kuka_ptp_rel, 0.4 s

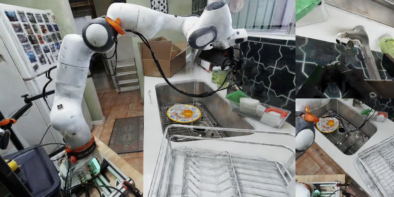R joints -21 25 -16 -83 29 134 -26, 683 -414 443, 51 -7 -86, 37 92 14, 65. Camera -124 -642 697, 61 66 -44, 69 -72 -12

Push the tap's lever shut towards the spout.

PTP_REL {A1 -2.14, A2 -3.54, A3 -1.31, A4 0.65, A5 -0.47, A6 -5.02, A7 -1.52}
GRIP(87.5)
